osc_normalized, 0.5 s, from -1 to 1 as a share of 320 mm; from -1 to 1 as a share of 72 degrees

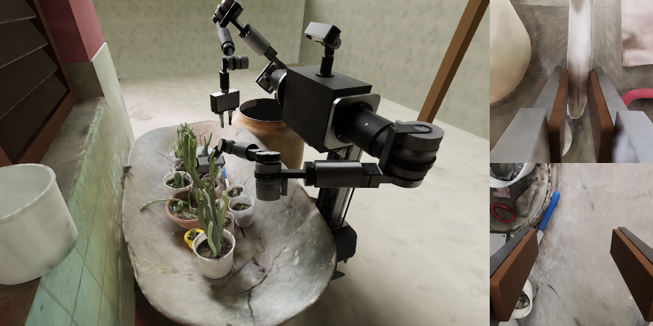R 335 -276 260, 1 0 -100, -94 -35 -1, 42. L 510 -198 28, 32 -46 -83, -95 -20 -26, 10. Camera 630 815 791, -28 -78 -56, -94 34 0

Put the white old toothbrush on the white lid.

[0.000, 0.000, 0.000, 0.000, 0.000, 0.000, -0.10, 0.001, 0.000, -0.001, 0.000, 0.000, -0.006, 0.35]
